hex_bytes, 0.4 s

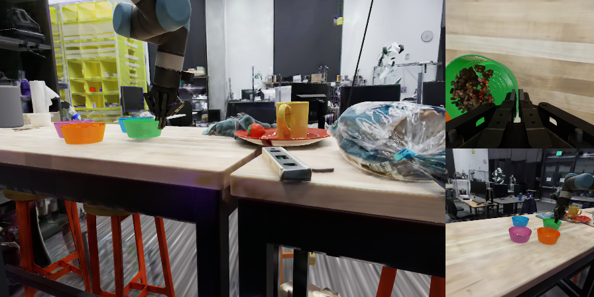R -184 78 841, -22 97 8, 92 23 -31, 3. Camera 131, 0 19 98, 100 1 0

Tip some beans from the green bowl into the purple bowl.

7FE80C838800800800FFF
